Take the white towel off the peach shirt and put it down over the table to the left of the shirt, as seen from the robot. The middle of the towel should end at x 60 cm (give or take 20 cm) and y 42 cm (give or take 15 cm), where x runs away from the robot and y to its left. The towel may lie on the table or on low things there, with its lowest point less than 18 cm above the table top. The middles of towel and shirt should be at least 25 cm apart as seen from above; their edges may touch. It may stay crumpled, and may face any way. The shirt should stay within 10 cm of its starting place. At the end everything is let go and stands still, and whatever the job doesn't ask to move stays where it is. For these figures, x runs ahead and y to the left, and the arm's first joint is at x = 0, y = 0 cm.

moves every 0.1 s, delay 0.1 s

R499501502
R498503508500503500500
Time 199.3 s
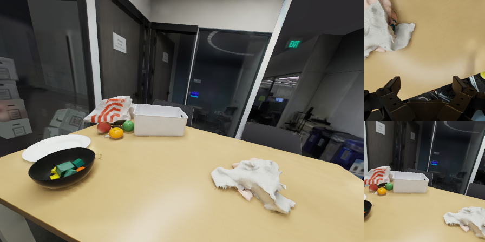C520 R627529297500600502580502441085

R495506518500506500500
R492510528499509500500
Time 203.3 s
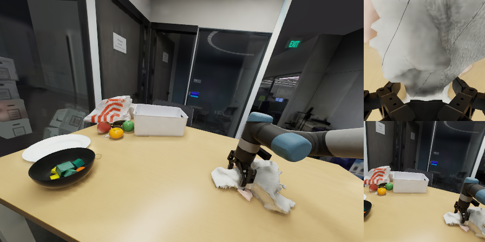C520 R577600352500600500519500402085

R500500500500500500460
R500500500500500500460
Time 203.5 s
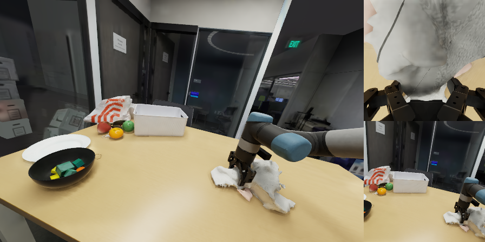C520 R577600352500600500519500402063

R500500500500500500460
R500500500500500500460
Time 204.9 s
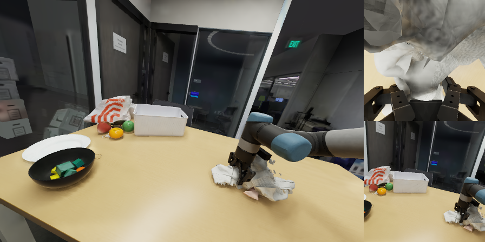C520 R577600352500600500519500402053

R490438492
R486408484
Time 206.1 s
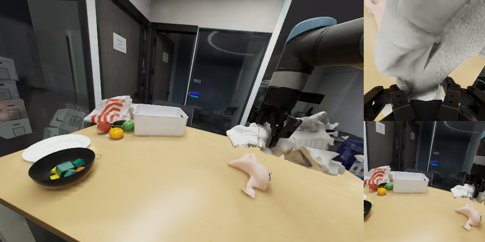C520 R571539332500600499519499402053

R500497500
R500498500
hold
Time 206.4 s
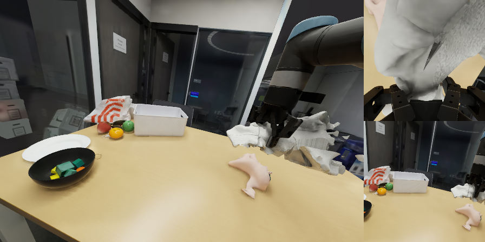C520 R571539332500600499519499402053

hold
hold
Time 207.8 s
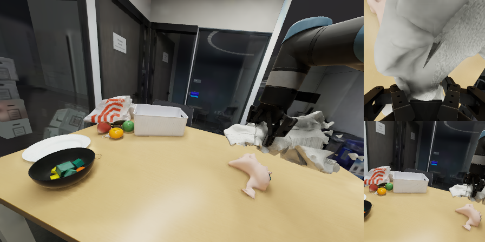C520 R567540334500600500519500402052

R420555544
R406568541
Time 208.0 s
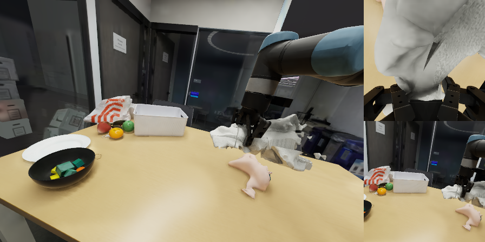C520 R555548341499600500519500402052

R396580534
R395588523
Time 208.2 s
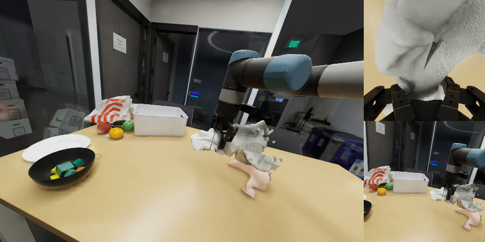C520 R538560349499600500519500402051

R400589512
R412582502
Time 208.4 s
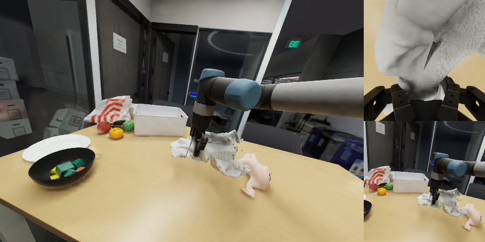C520 R519575352499600500519500402051

R431568496
R457547495
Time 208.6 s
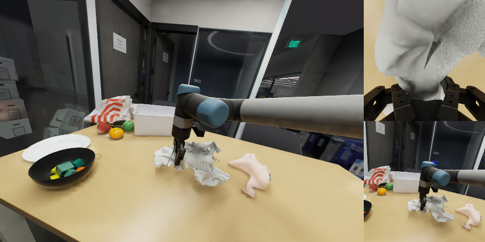C520 R504589352499600500519500402051

R481524497
R495509499
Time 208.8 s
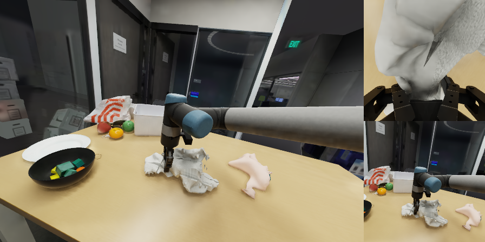C520 R497596351499600500519500402050

R499504500
R500504500
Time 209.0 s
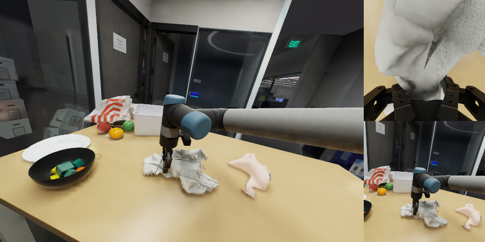C520 R496597351499600500519500402050

R500503500
R500502500
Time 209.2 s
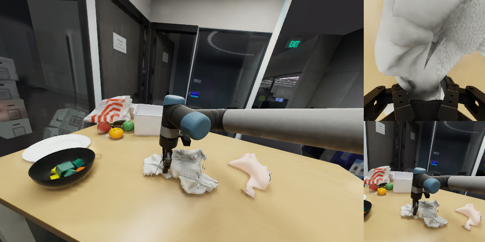C520 R496597351500600500519500402050

hold
hold
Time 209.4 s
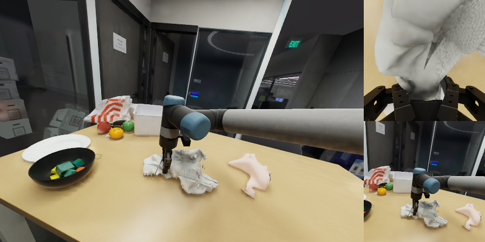C520 R496597351500600500519500402050

hold
R500501500500500499536
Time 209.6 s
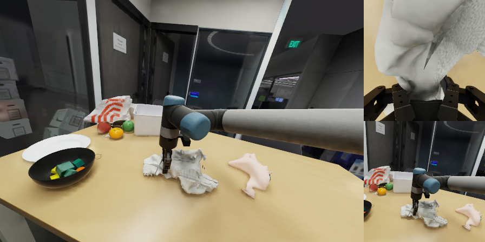C520 R496597351500600500519500402050

R500501500500500499536
R500500500500500500536
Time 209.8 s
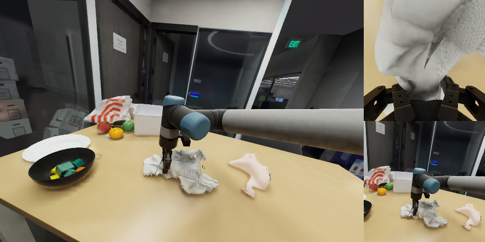C520 R496598351500600500519500402053

R500500500500500500528
R501499500500500500516
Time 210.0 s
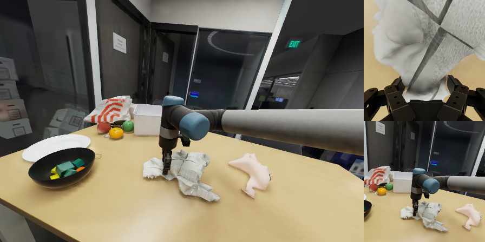C520 R496598351500600500519500402076

R501498501
hold
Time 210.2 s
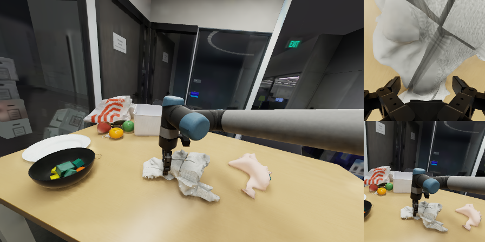C520 R496598351500600500519499402085

hold
hold
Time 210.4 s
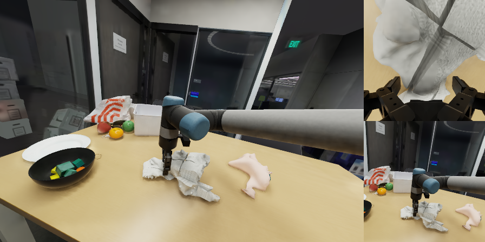C520 R496598351500600500519499402085

hold
hold
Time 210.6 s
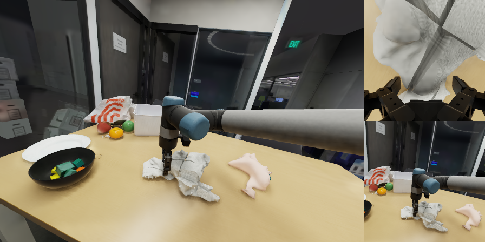C520 R496598351500600500519499402085

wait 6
R499489501
R497461504
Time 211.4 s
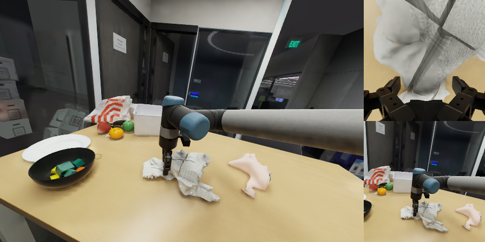C520 R496598351500600500519499402085

R496427505
R498405502
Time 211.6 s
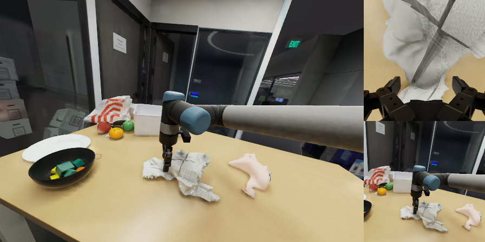C520 R495590352501600499519499402085

R501406497
R503431495
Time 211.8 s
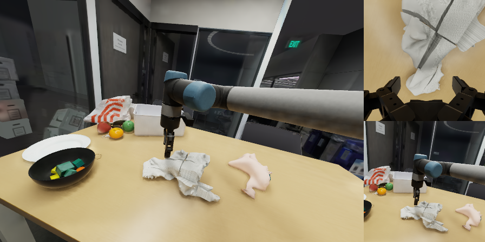C520 R495573352501600499519499402085

R502466497
R500491499
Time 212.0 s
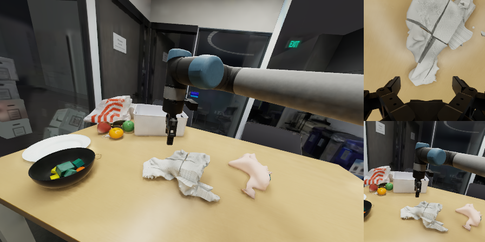C520 R496561352500600499519499402085

hold
hold
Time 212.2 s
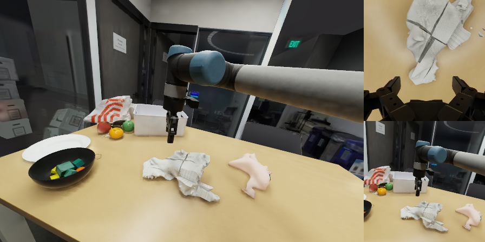C520 R496560351500600500519500402085

hold
hold
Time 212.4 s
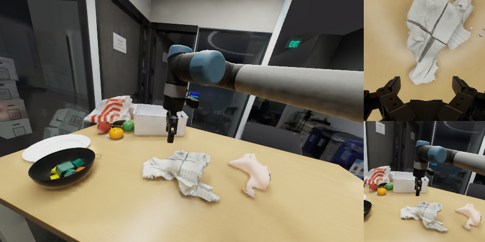C520 R496560351500600500519500402085

hold
hold
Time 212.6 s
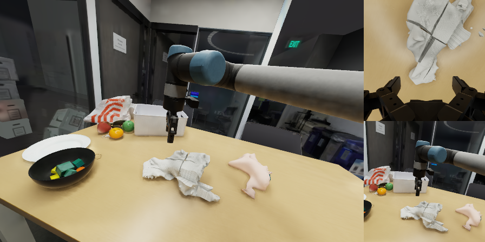C520 R496560351500600500519500402085

hold
hold
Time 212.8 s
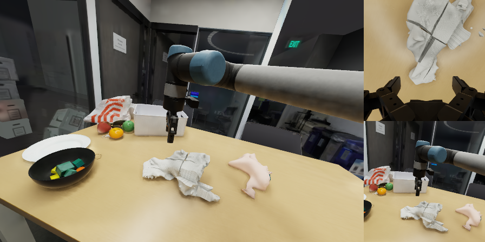C520 R496560351500600500519500402085

hold
hold
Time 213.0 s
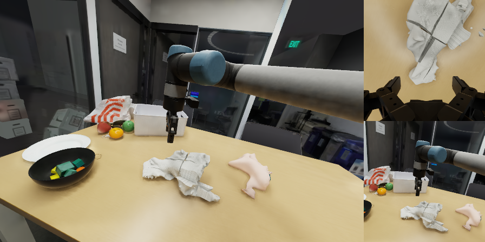C520 R496560351500600500519500402085

hold
hold
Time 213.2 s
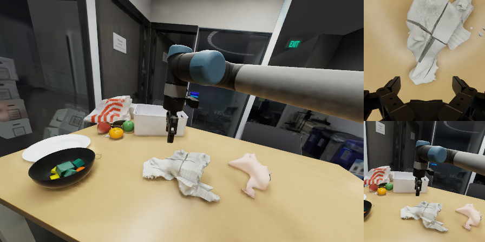C520 R496560351500600500519500402085

hold
hold
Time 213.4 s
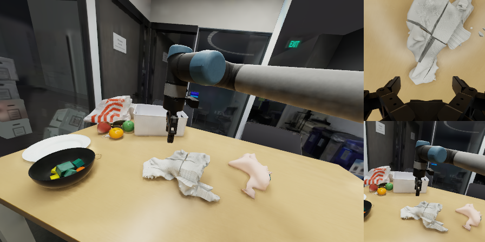C520 R496560351500600500519500402085

done
